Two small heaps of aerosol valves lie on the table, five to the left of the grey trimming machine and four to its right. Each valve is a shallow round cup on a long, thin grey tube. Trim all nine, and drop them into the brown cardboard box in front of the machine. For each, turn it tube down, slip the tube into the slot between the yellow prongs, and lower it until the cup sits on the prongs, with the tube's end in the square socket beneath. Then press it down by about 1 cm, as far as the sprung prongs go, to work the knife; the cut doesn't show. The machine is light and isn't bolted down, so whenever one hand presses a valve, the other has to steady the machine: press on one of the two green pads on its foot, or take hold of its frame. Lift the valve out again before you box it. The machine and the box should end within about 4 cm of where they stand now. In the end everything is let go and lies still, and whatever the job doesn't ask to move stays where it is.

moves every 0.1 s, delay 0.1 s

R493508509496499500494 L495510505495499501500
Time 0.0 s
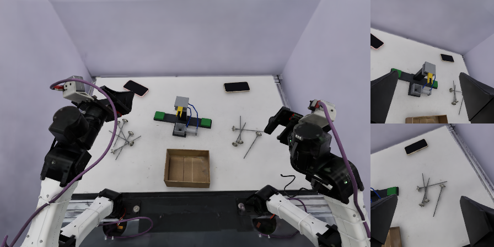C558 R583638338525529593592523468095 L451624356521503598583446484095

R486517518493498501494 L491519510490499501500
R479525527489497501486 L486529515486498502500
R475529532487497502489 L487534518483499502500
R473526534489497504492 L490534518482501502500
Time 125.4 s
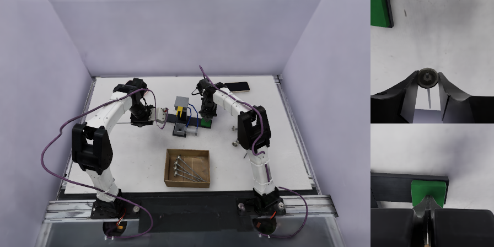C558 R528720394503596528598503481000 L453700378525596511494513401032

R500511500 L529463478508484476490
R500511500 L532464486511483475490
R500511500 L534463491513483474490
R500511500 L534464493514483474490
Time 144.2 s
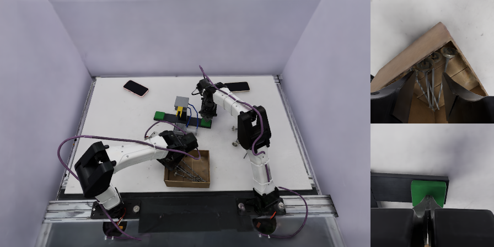C558 R528720394503596528598503481000 L489715333482593533561484578043

R500511500 L510491509504500495500
R500511500 L508491507504500496500
R500511500 L506492505503500497500
R500511500 L505492504502500497500
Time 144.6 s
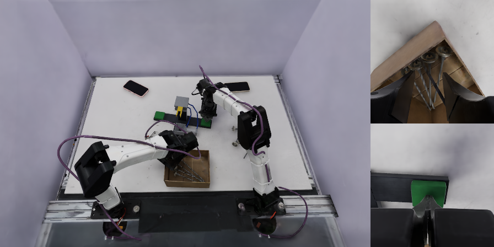C558 R528720394503596528598503481000 L490715334484593534560482578044

R500511500 L504492504502500498500
R500511500 L502494503
R500511500 L500496501
R500511500 L499498500
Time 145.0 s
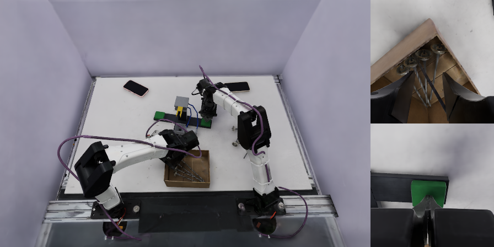C558 R528720394503596528598503481000 L492714335486593535560479578044

R500511500 L498498500
R500511500
R500511500
R500511500
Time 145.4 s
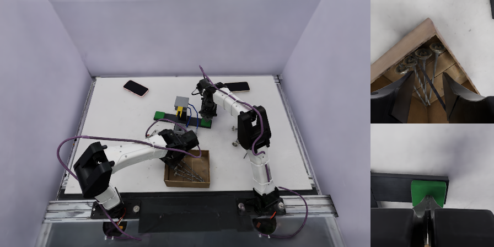C558 R528720394503596528598503481000 L492713335487592536559479577044

R500511500 L498501500
R500511500 L498501500
R500511500
R500511500 L498501500
R500511500
R500511500
R500511500
R500511500
R500511500
R500511500
R500511500
R500511500
R508501498498502500514 L497488501499505501500
R516491496497505500509 L495475504499510502500
R529485492496507500518 L491467515499515502491
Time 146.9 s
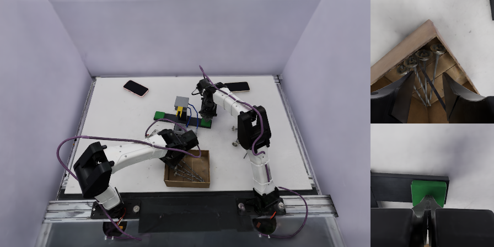C558 R527720394501596528598504481006 L491712336486592536560480577044

R546479488495510497509 L489463524499519502491
R557474484494511496508 L485467530498522503493
R562470480494511496513 L484478532496524504493
R556467478495509497512 L486485533495526504494
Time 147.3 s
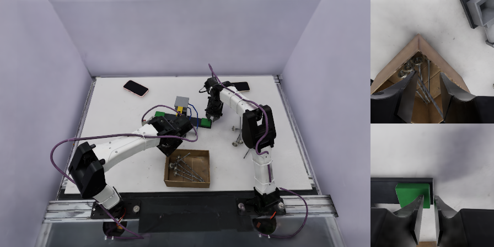C558 R537719395502597523596505472020 L486701345488592539569480570035

R549464477497507498509 L488491534495527504495
R532467481498503498500 L497498523495522503500
R532470480497503499513 L499503525495522503493
R535473478496504499513 L499505528495523502494
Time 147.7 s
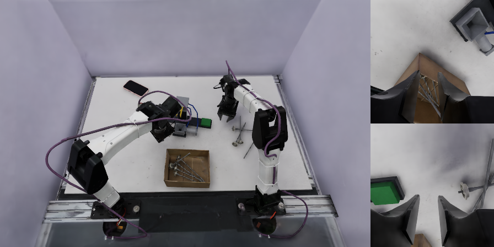C558 R551715393505598521593503463032 L479697355490592538580485558029

R543474475495505500509 L497504538495524501500
R534474478496504500500 L499503532497519500500
R534473479497504501512 L502504534498521499494
R532474478496504501512 L504506536498523499494
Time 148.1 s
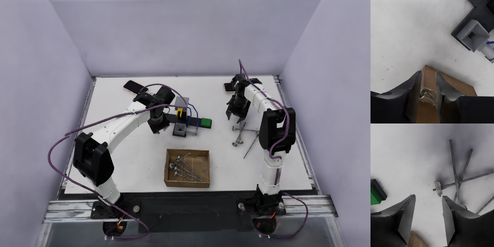C558 R564712391507598518589502455046 L473697365491594534589492545023

R537476474495504501509 L502505545499524499495
R530477477496503501500 L503506538500519498500
R532477476496504501513 L503509537500520498493
R531477476496504501513 L504509538499522498494
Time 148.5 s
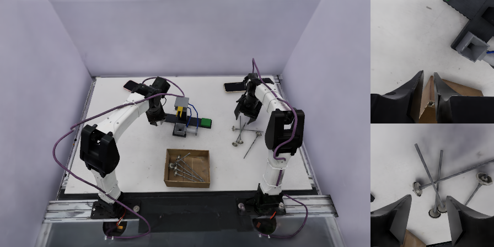C558 R573711389507599515587501450056 L469698374493594532594495533017

R536478474495504501509 L503509548500523498500
R529479476496503501500 L503510539500518498500
R530482476495503501512 L502515535499519499495
R528484475495503502512 L504516535499521499495
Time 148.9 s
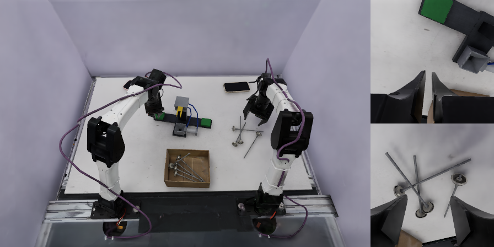C558 R584710386508599512583500444068 L466700385497595532598497519011

R531486475495504502509 L505515542499522498500
R527486477496503502500 L503516535499518498500
R515485480497501501500 L504520525498517499495
R501484484497498501500 L508520517497516499495
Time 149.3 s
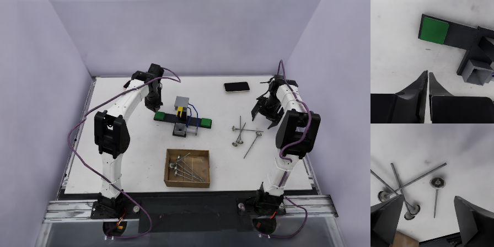C558 R596710383508599509579499438078 L463705396499595531600499504001

R494484486498497501500 L512517517498515498500
R493483487498497501500 L513517517499513497500
R493483487498498501500 L510517514499511497500
R493483487498498501500 L509515512499510497500
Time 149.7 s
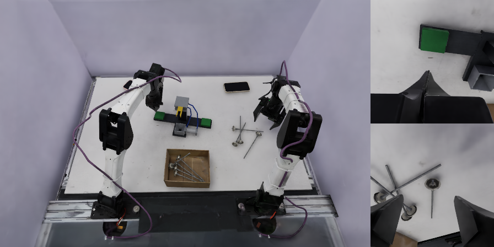C558 R596710383508599509579499439078 L464708400501596529600501494000

R494484488 L509512513500509497500
R495487491 L510512513500508496500
R497493495 L510513512500508496500
R499499498 L510513511499507496500
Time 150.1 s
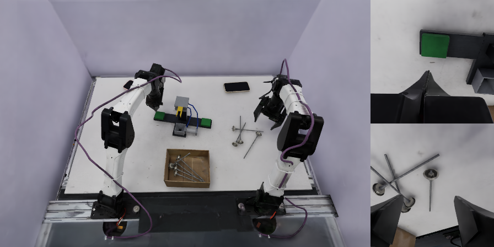C558 R595705380507599508580499440078 L464710402502596528599502489000

L510511510500506496500
R501501503 L510509508500505496500
R501501504 L510508506500505496500
R501501504 L510507505500504496500
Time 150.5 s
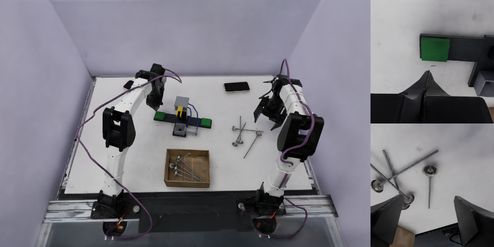C558 R595705379507600507580498440078 L464711403502596528599502487000

R501501504 L510507505500504496500
R501501503 L510507505500503496500
R501502503 L509506506500503496500
R501503502 L507504506501502497500
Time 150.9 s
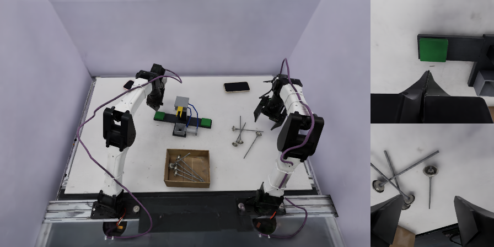C558 R595705379507599507580499440078 L465712403504596527599500485000

R500503502 L506501505502501498500
R500504501 L503498504
R500504500 L502498503
R500503501 L501498501
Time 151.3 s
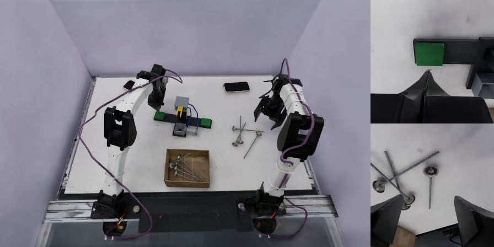C558 R595705380507599507580499440078 L466714405506596527599498483000

hold
hold
L500499498
L500499498
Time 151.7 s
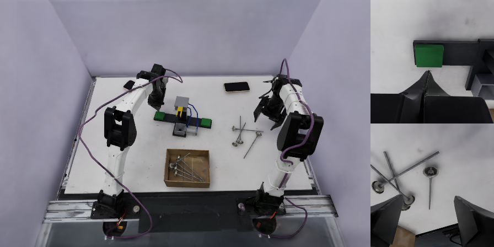C558 R595706380507599507580498440078 L466714405507596528599498483000

L499499498
L499499498
L499499498
L499499498
L499499499
L499498499
L500497500
L500497500
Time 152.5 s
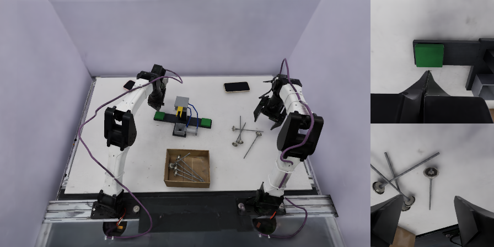C558 R595706380507599507580499440078 L466714405506596527599498483000

L500496500
L500496500
R499509497500500500488 L500502501
R499517495500500500488 L500507502
R498532492499500501471 L500516503
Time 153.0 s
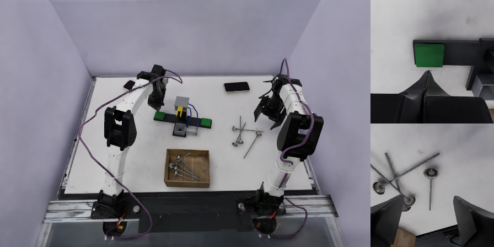C558 R595707380507599508580499440067 L466715405506596527599498483000

R497539490498501501479 L500520503
R498530494500501501486 L501516504
R499527499 L501514505
R500525501 L502511506
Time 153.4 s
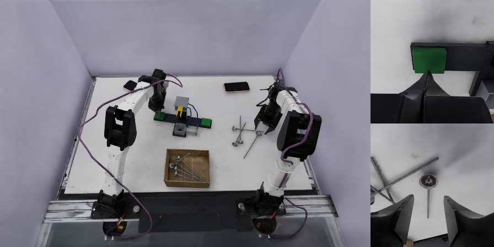C558 R594716377506600505580498440047 L466720404506597526599498483000

R500526499 L501513505
R500526498 L501512504
R500521497 L501508504
R500514497 L501508504
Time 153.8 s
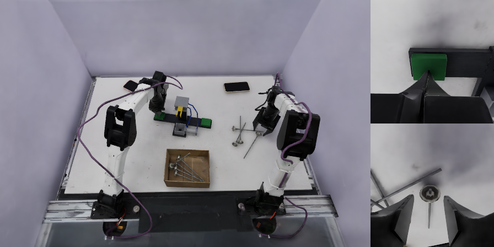C558 R594722378506600507580499440047 L466724404506596526599498483000

R500509496 L501511504
R499506495 L501514504
R499506494 L501517504
R499506493 L501520504
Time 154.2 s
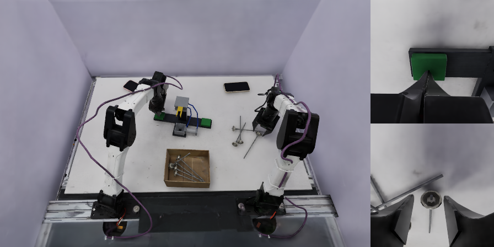C558 R594723379507599509580500440047 L466724404506596527599498483000

R499506492 L501522504
R499505493 L501522504
R499503495 L501522504
L501522504
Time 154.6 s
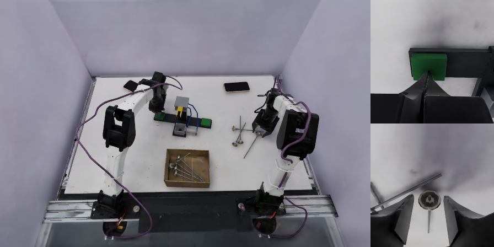C558 R594725378506600507580499440047 L466724404507596528599498483000

L501522504
L501522504
L501522504
L501522504
L501522504
R500500500500500500460 L501522504
R500500500500500500460 L501522504
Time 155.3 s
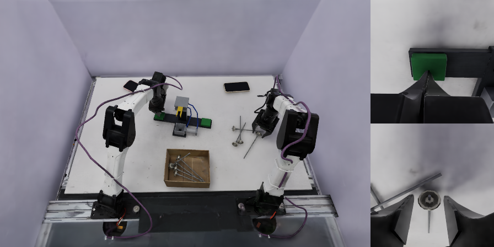C558 R594725377506600506580499440041 L466724404507596528599498483000

R500500500500500500466 L501522504
R500500500500500500471 L501522504
R500500500500500500471 L501522504
R500500500500500499471 L501522504
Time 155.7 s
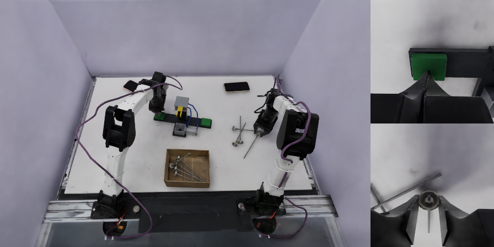C558 R594725377506600506580499440030 L466724404507596528599498483000

R500486500501499499490 L501524504
R500473501502499499490 L501525504
R496459500506498498490 L501527504
R493445502511496497490 L501529504
R490433504516495496490 L501530504
R493443505514496496490 L501530504
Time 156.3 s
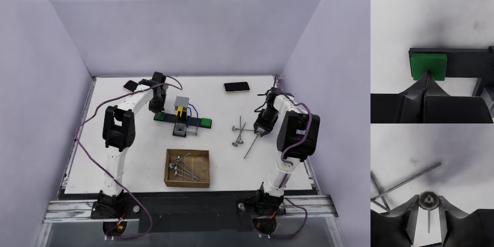C558 R592719376506599508581500441030 L466724404507595529599498483000

R490448502513495496490 L501530504
R486454500512495495490 L501530504
R482451499514495495490 L501530504
R487456499513496495490 L501530504
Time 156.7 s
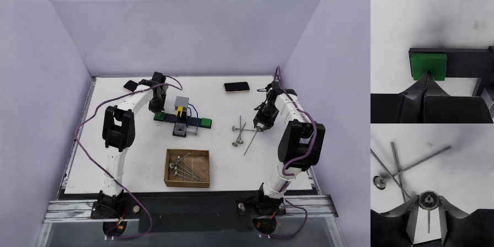C558 R586706376507597521584505446030 L466724404507595529599498483000

R486456497514497495490 L501530504
R485460494513498494490 L501530504
R479460492513497493490 L501530504
R484468493511498494490 L501530504
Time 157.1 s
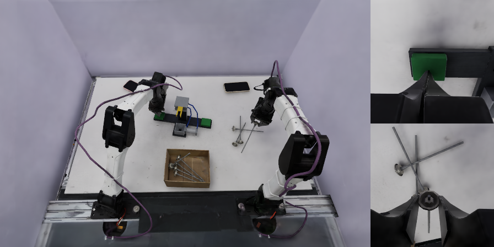C558 R580695376508594534587510452030 L466724404507595529599498483000

R483466494512498494490 L501530504
R482468493513499494490 L501530504
R477465493515498493490 L501530504
R482471494513499494490 L501530504
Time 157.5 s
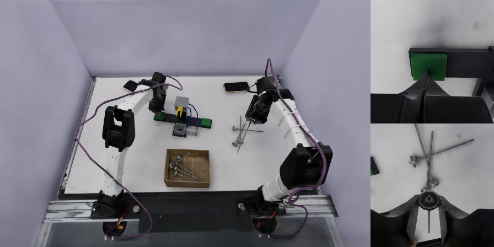C558 R573688374509590542589511457030 L466724404507595529599498483000

R482468496515499494490 L501530504
R482470497515500494490 L501530504
R475468497517499493490 L501530504
R481472500515500495490 L501530504
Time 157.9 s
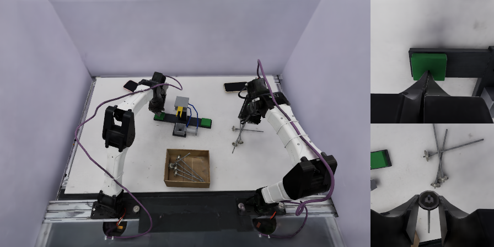C558 R562681370510584553593512465030 L466724404507595529599498483000

R482470501517501496490 L501530504
R481469502519502496490 L501530504
R473466502522500495490 L501530504
R478470502519500496490 L501530504
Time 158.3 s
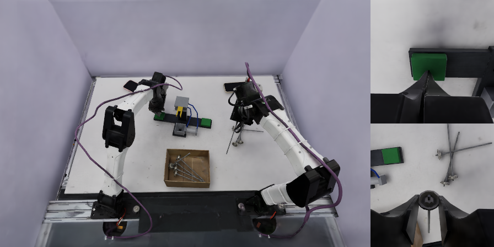C558 R554677368510579560594512469030 L466724404507595529599498483000

R480469504520501497490 L501530504
R481470505520503496490 L501530504
R472468503523501496490 L501530504
R478471503519501497490 L501530504
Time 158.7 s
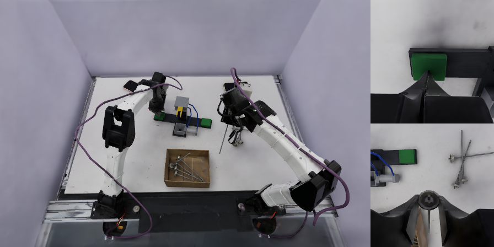C558 R544673365509571570597511477030 L466724404507595529599498483000

R479470506520502498490 L501530504
R479470507521503498490 L501530504
R469468505524501497490 L501530504
R460470504525499497490 L501530504
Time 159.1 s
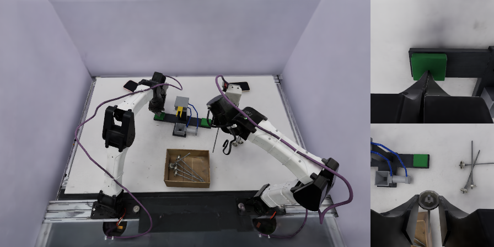C558 R533668362505559581598511486030 L466724404507595529599498483000

R461473506525500497490 L501530504
R464476508524501497490 L501530504
R464478508524501497490 L501530504
R463478508524501496490 L501530504
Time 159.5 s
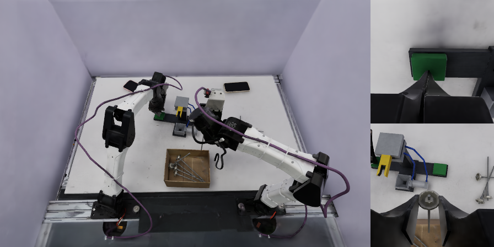C558 R520666361501545589599510494030 L466724404507595529599498483000

R463479508524500497490 L501530504
R462483508524500497490 L501530504
R463485509524500497490 L501530504
R466485510523500498490 L501530504
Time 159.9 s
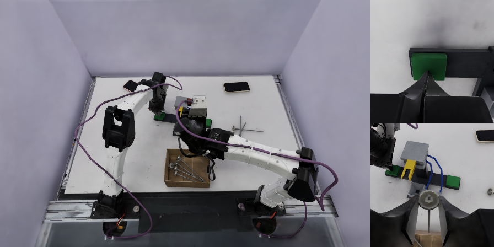C558 R507667360496529596600506502030 L466724404507595529599498483000

R475482509519501500490 L501530504
R483484510517502501490 L501530504
R488484510515502502490 L501530504
R490489509514502502490 L501530504
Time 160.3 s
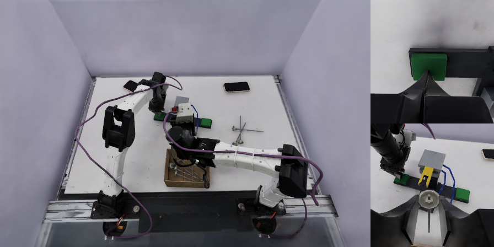C558 R497668362493515599600501507030 L466724404507595529599498483000

R491493508512502501490 L501530504
R493492506510502502490 L501530504
R494490505509502502490 L501530504
R495490504508501503490 L501530504
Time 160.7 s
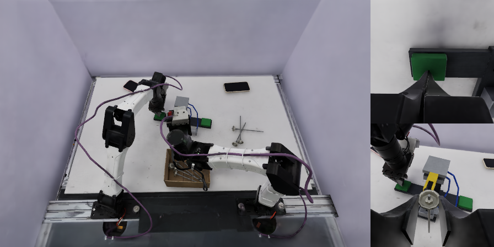C558 R494671364492507599600499508031 L466724404507595529599498483000

R495492503507501502490 L501530504
R495495503507501501490 L501530504
R496494503506501501490 L501530504
R498493502505501502490 L501530504
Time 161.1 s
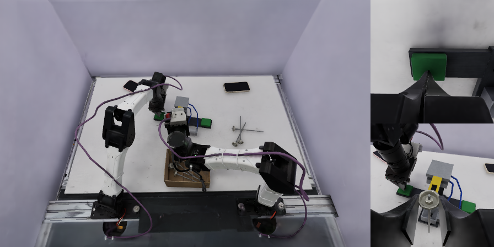C558 R492671365491502600600499509031 L466724404507595529599498483000

R500491501503501502490 L501530504
R501490500503501502490 L501530504
R501491500502501502490 L501530504
R501492500502501502490 L501530504
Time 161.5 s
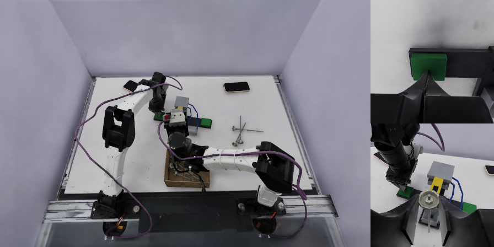C558 R491671365491500600600499509031 L466724404507595529599498483000

R501493500 L501530504
R502495500 L501530504
R502496499 L501530504
R501497500 L501530504
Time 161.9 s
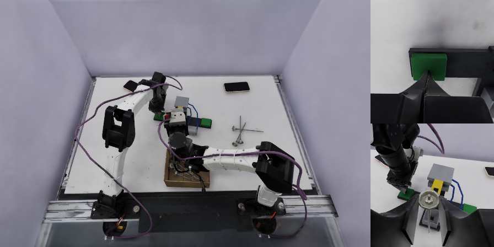C558 R491670365491499600600500509031 L466724404507595529599498483000

R501498500 L501530504
L501530504
L501530504
L501530504
L501530504
L501530504
L501530504
R501501504500501503490 L501530504
R501503509501503505490 L501530504
R502506516501504505490 L501530504
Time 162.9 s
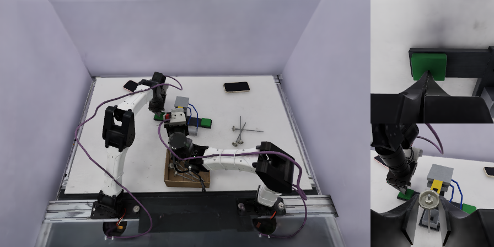C558 R492670365491499600600500509031 L466724404507595529599498483000

R502509523500506504490 L501530504
R503511527500507503490 L501530504
R502508527500507502490 L501530504
R501502524501506503490 L501530504
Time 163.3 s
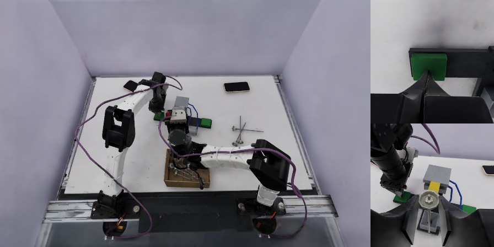C558 R493673370496499600600501504031 L466724404507595529599498483000

R501499523501505504490 L501530504
R501502523501505504490 L501530504
R502506523501505503490 L501530504
R500515518501504503490 L501530504
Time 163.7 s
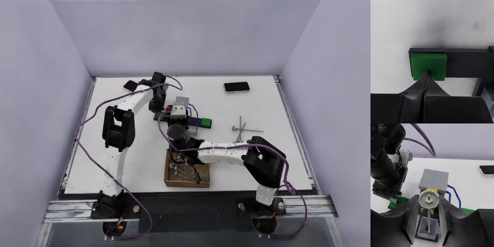C558 R494674377502498600600502498031 L466724404507595529599498483000

R500521513501503503490 L501530504
R501527510500502502490 L501530504
R503530508499502500490 L501530504
R504532506 L501530504
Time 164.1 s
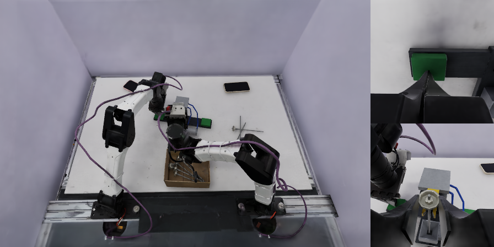C558 R493679379503498600600503497031 L466724404507595529599498483000

R504532505498501498490 L501530504
R504529504498501498490 L501530504
R504524504 L501530504
R504526503497501497490 L501530504
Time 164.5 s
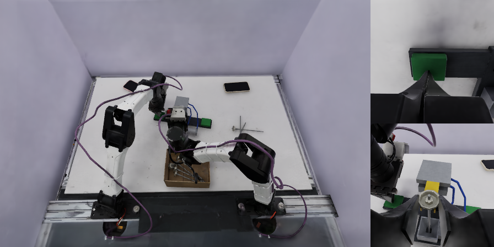C558 R493683379504498600600503496031 L466724404507595529599498483000

R504529503497501495490 L501530504
R505531503496501494490 L501530504
R505534503495501493490 L501530504
R505533503495501492490 L501530504
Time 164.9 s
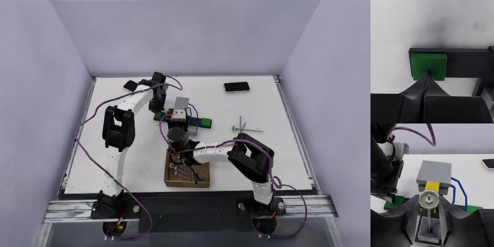C558 R493684379504497600600504496031 L466724404507595529599498483000

R505532503495501492490 L501530504
R505532503495501492490 L501530504
R505530502495500492490 L501530504
R505530502495500492490 L501530504
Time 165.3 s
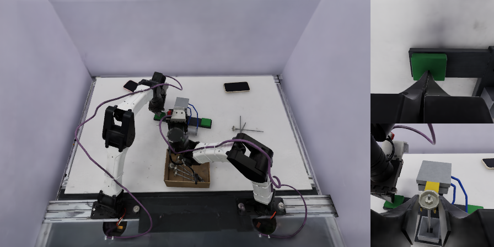C558 R493684379504497600600504496031 L466724404507595529599498483000

R505528502495500493490 L501530504
R505525502495500493490 L501530504
R505526502495500492490 L501530504
R505526502495500492490 L501530504
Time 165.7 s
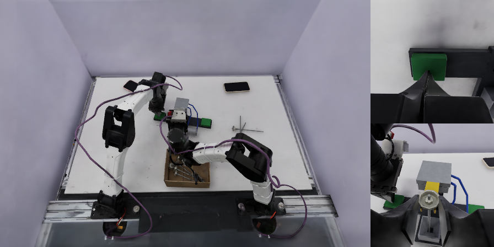C558 R493685379504497600600505496031 L466724404507595529599498483000

R504506503497500496490 L501530504
R502486504499500499490 L501530504
R502484505 L501530504
R502483507499501499490 L501530504
